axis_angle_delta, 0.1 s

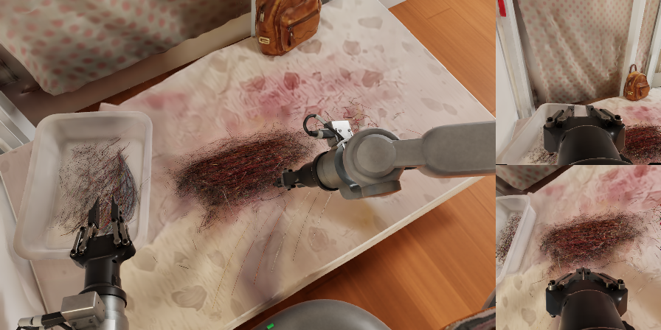R 424 -169 109, 43 28 -86, -18 -91 -38, 2. L 484 145 278, 91 -30 -28, -31 -95 1, 24. Camera 140 66 934, 38 -22 -90, -50 -87 0

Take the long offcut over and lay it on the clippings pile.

right position: 0.4 -6.4 -0.6; rotation: -0.95 0.29 -0.13 7.6; gripper: 0.0
left position: 1.9 3.1 2.6; rotation: -0.09 -1.00 0.01 4.1; gripper: 2.4
